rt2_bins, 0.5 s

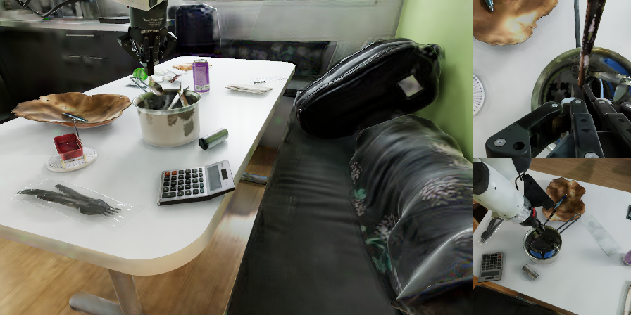R 652 81 179, 11 38 -92, 97 -24 1, 6. Camera 272 -516 323, 66 56 -50, 64 -76 0

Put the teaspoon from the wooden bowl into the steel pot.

0 129 128 128 129 129 129 254
